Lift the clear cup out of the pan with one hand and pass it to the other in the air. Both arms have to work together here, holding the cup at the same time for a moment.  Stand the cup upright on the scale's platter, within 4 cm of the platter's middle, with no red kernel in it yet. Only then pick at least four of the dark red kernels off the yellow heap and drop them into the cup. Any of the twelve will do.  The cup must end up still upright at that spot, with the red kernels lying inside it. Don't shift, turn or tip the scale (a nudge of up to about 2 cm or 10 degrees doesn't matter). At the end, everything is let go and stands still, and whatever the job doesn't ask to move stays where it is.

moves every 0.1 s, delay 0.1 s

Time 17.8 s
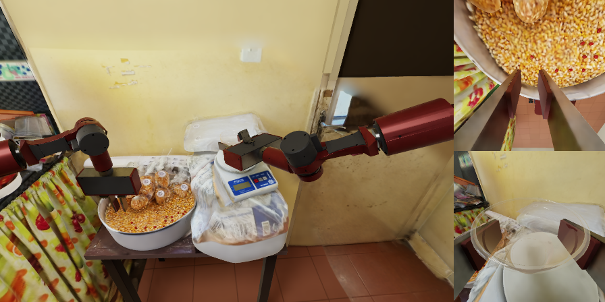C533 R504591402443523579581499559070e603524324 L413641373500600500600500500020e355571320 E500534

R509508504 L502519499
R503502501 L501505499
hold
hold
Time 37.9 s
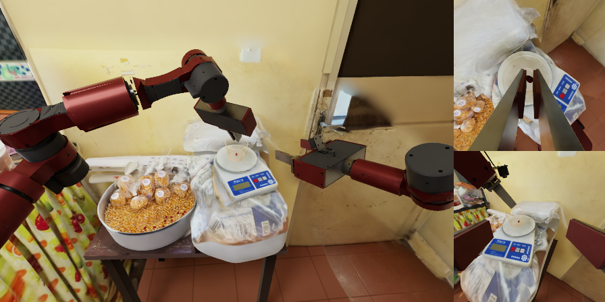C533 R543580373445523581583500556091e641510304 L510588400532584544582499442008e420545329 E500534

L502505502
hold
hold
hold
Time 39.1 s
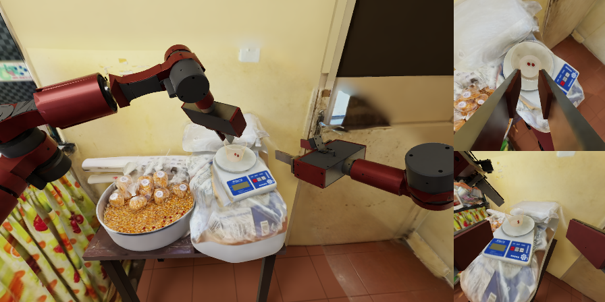C533 R543580373445523581583500556091e641510304 L499583392531585543582499443021e407543330 E500534

L441520482491489503500
L441522482490489503500
L441522482490489503500
L441522482490488503500
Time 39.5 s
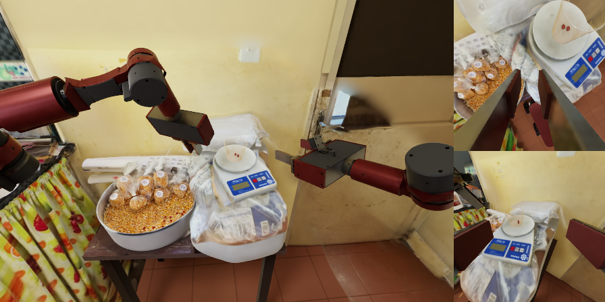C533 R543580373445523581583500556091e641510304 L474590384520591536590497457021e390545330 E500534

L442523482490488503500
L442524482490489504500
L446532483490489504500
L450538484490489503500
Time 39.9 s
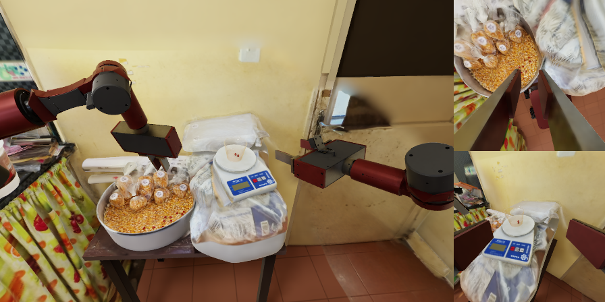C533 R543580373445523581583500556091e641510304 L450600377511596524596496473021e374550328 E500534

L457547486489489503500
L464552488489488503500
L474558490489488504500
L482561493490489504500
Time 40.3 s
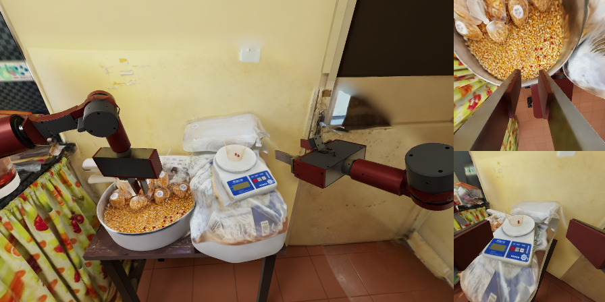C533 R543580373445523581583500556091e641510304 L434620371504600509599497490021e365561325 E500534

L490561495494493502500
L494559497497496501500
L496549498
L497540498
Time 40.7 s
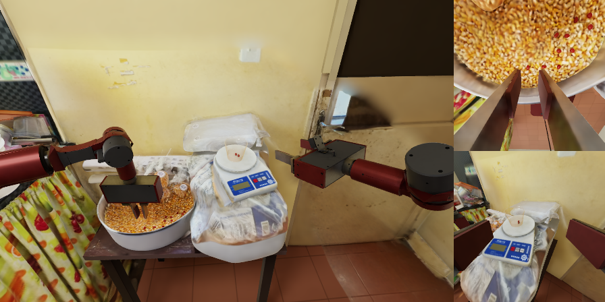C533 R543580373445523581583500556091e641510304 L430648369500600500600500499021e365574325 E500534

L498528498
L499519499
L499510500
L499503499
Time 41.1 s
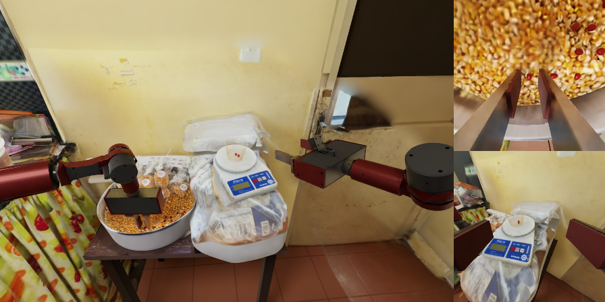C533 R543580373445523581583500556091e641510304 L429655369500600500600500500021e365579324 E500534

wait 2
L500501500
L500502499
L500502498
L500502499
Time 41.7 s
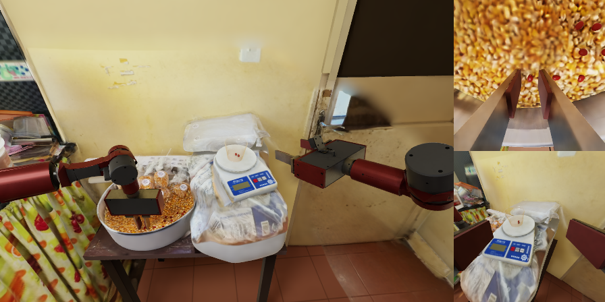C533 R543580373445523581583500556091e641510304 L429656369500600501600500500021e365579324 E500534

L500502499500501500500
L500502499
L500503500
L500503500
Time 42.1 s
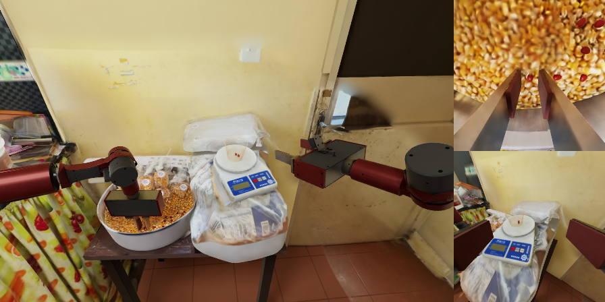C533 R543580373445523581583500556091e641510304 L429657369500600501600500500021e365580324 E500534

L500502500
L500502500
L500503500
L500503500
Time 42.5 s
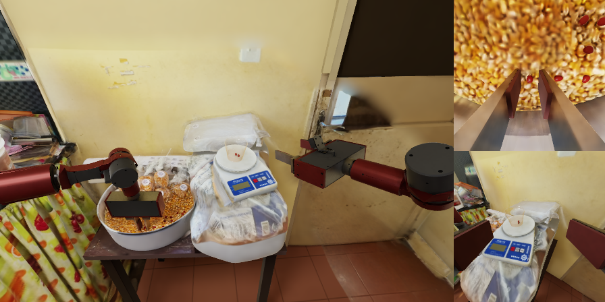C533 R543580373445523581583500556091e641510304 L429658369500600501600500499021e365580323 E500534

L500500500
hold
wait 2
L500501500500500500495
L500501501500500500495
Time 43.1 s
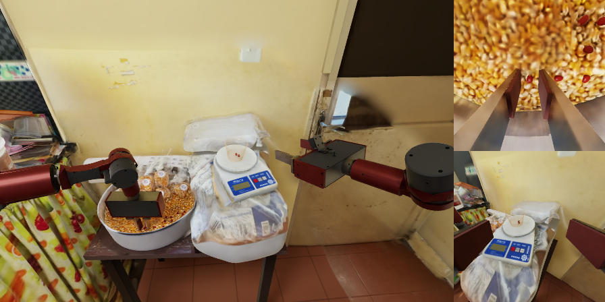C533 R543580373445523581583500556091e641510304 L429658369500600501600500499019e365580323 E500534

L500500501500500500491
L500500500500500500492
L499501500500500500494
L499501500500500500495
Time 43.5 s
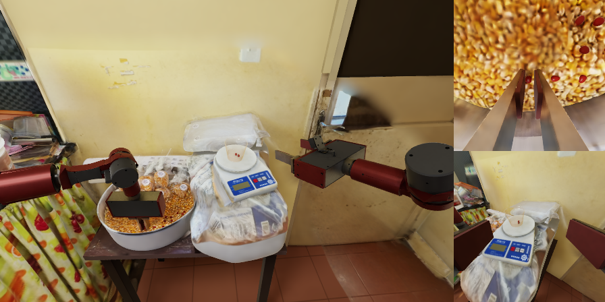C533 R543580373445523581583500556091e641510304 L430658369501600501600499499008e365580324 E500534

L499501500500500501495
L500500500500500500495
L500500499500500500495
L501486500500500500505
L502472501
L504455503502502499500
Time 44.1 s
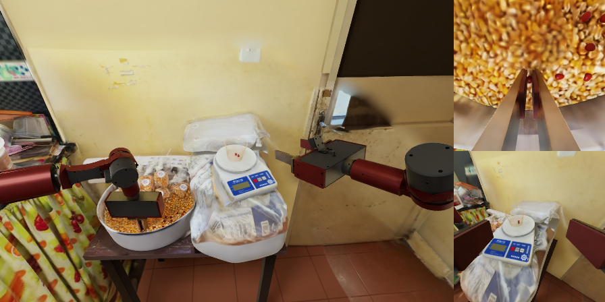C533 R543580373445523581583500556091e641510304 L429656368499600500600501499006e365579324 E500534

L506443504505504499500
L509437505508507498500
L511437506509510497500
L518439508510511496500
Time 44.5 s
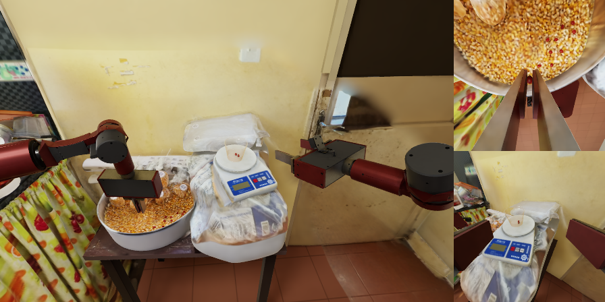C533 R543580373445523581583500556091e641510304 L432633370502600508600499491006e364567325 E500534

L524441509510510496500
L532447511510510497500
L541452512510510497500
L548459513510511497500
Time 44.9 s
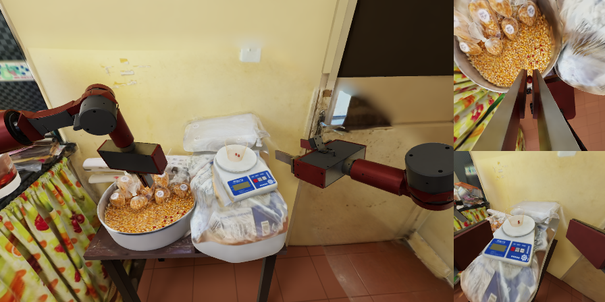C533 R543580373445523581583500556091e641510304 L443609374509597521597496475006e368556326 E500534

L553465515510511497500
L556471515510510497500
L558475515510510496500
L558476516510511496500
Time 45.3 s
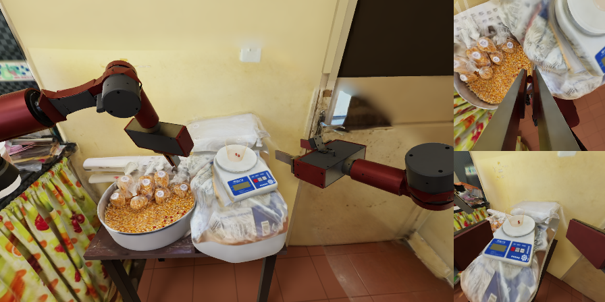C533 R543580373445523581583500556091e641510304 L465595381518593533592496460006e382548329 E500534

L558477516510511497500
L559477515510510497500
L559477515510510497500
L554494519506506498500
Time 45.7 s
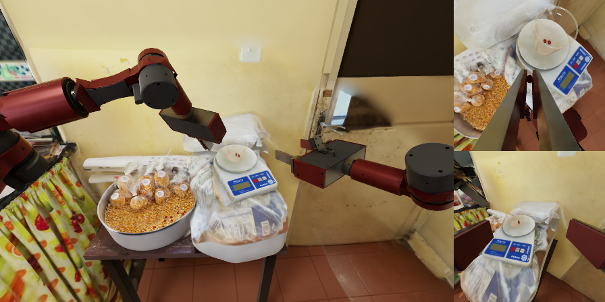C533 R543580373445523581583500556091e641510304 L490585388529586542584499446006e399544330 E500534

L550510523
L534520520
L520526515
L508517508
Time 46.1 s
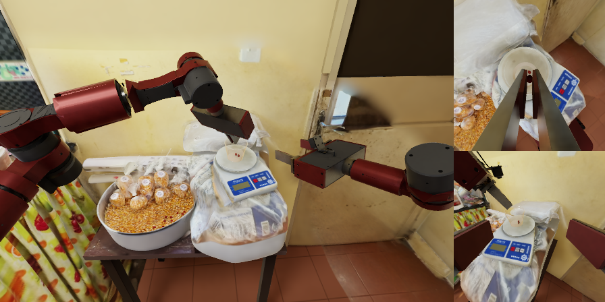C533 R543580373445523581583500556091e641510304 L508589398532584545582500443006e416546330 E500534

L502505501
hold
hold
hold
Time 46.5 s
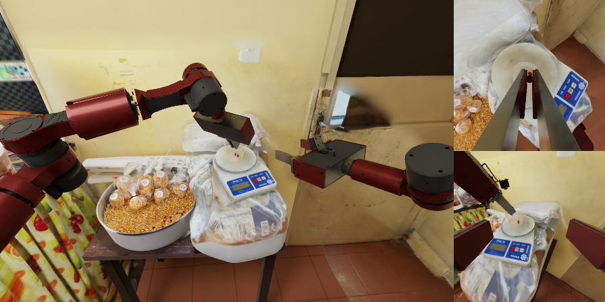C533 R543580373445523581583500556091e641510304 L508593398531584544582500443006e418548330 E500534

hold
L500499500500500500515
L500499500500500500515
L495488494
L490477487
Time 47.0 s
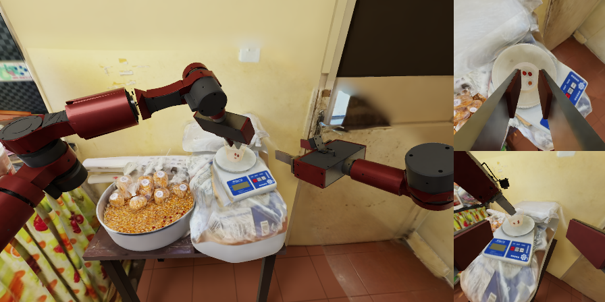C533 R543580373445523581583500556091e641510304 L508591398531584545582500443021e416547330 E500534

L475476481
L462481477
L448500480495495502500
L442517481490490503500
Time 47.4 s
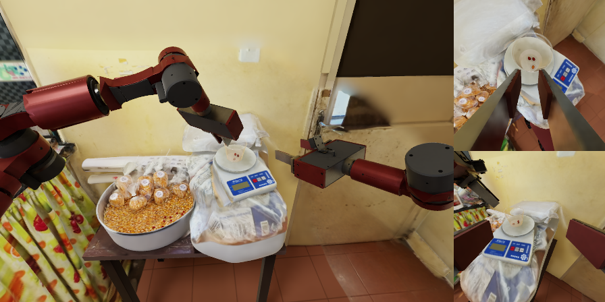C533 R543580373445523581583500556091e641510304 L496584389530585544583500444021e404544330 E500534

L440524482488488504500
L441525482488487504500
L442526482488487504500
L442527482488488504500
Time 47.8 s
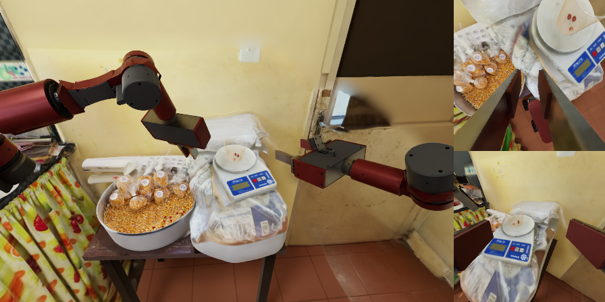C533 R543580373445523581583500556091e641510304 L468594380517593532592496462021e386547330 E500534

L445533483488488504500
L448539484489488504500
L456547485488488503500
L463552487488487503500
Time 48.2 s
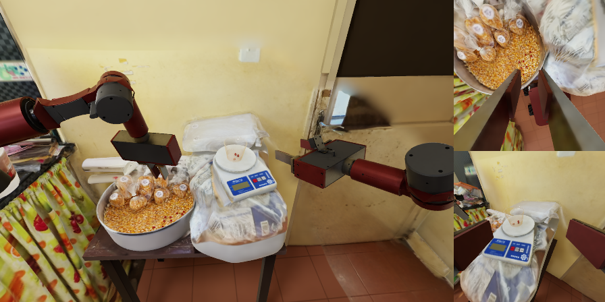C533 R543580373445523581583500556091e641510304 L449607374509598520597496478021e375553328 E500534

L473559490488487504500
L480563492488488504500
L488562494491492503500
L494560496494495502500
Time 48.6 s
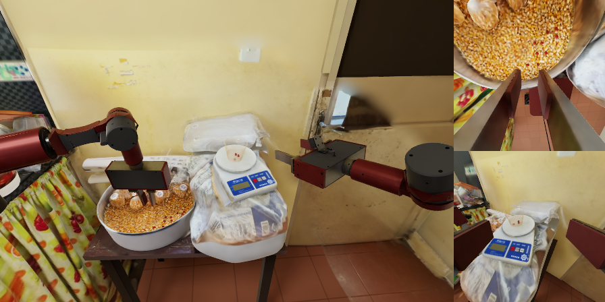C533 R543580373445523581583500556091e641510304 L438632370501600504600499496021e371566327 E500534

L497550497497497501500
L498541498
L499529499
L499520499
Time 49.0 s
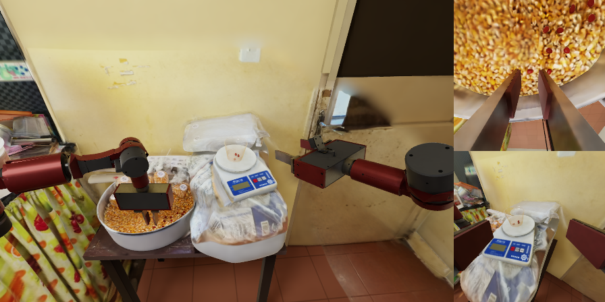C533 R543580373445523581583500556091e641510304 L437652369500600499600500499021e372576327 E500534

L499510500
L500503500
hold
hold
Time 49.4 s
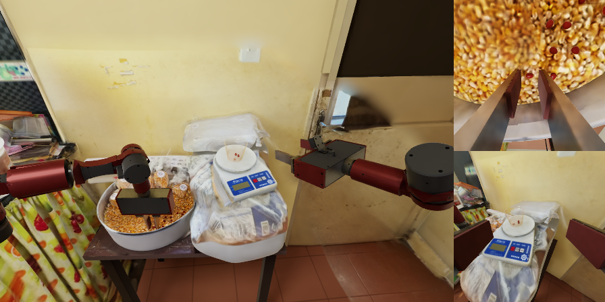C533 R543580373445523581583500556091e641510304 L437656369500600499600500500021e372579326 E500534

L500501500
L500502500
L500502500
L500502500
hold
L500502500
L500503500
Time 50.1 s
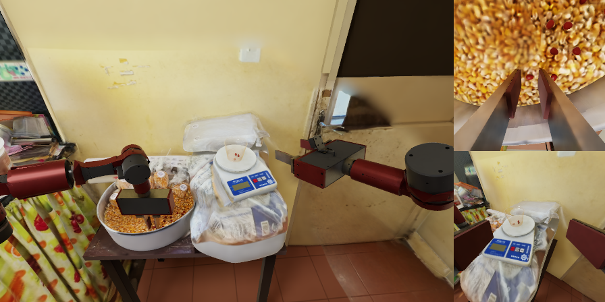C533 R543580373445523581583500556091e641510304 L437656369500600499600500500021e372579326 E500534

L499503500
L500502500
L500502500
L500503500
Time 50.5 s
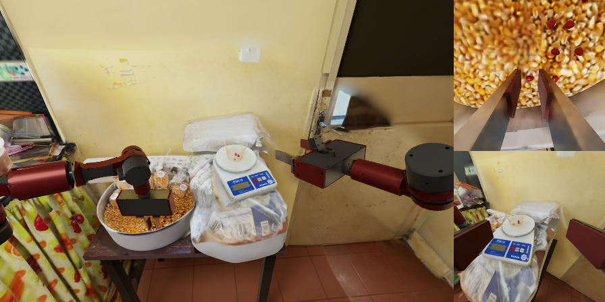C533 R543580373445523581583500556091e641510304 L437657369500600499600500500021e372580326 E500534

L500503500
L500502500
L500500500
hold
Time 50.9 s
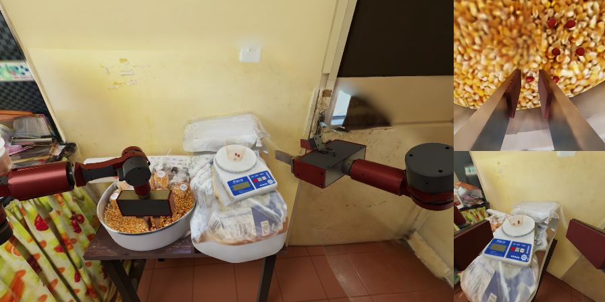C533 R543580373445523581583500556091e641510304 L437658369500600500600500499021e372580326 E500534

hold
L500499500
L500498499
hold
L500499500500500500495
L500500501500500500495
L500500501500500500491
L500500500500500500492
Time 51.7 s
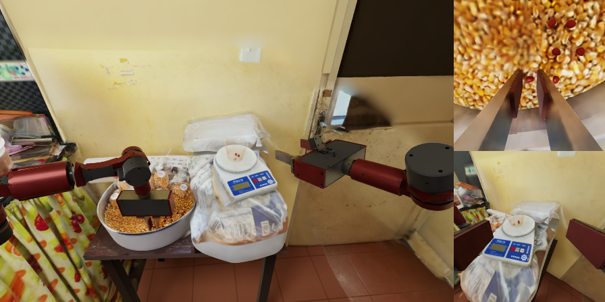C533 R543580373445523581583500556091e641510304 L437658369500600500600500500014e372580326 E500534

L500499500500500500495
L500500500500500500495
L500500500500500500495
L500500500500500500495
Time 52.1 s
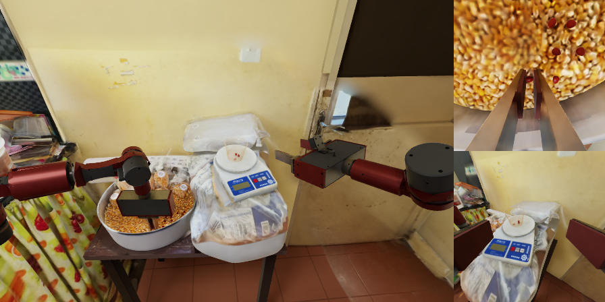C533 R543580373445523581583500556091e641510304 L437658369500600500600500499009e372578326 E500534

L502485501500500500495
L503470501500500500505
L504452503503503499500
L506441504506506498500
L509436506509509497500
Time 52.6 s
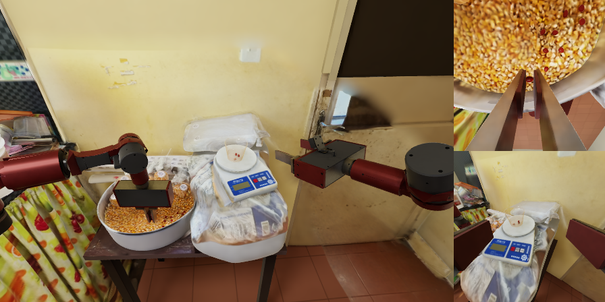C533 R543580373445523581583500556091e641510304 L438644369500600502600500497009e372573327 E500534

L512436506511511497500
L519438509511511497500
L526440511511511496500
L535446514511512496500
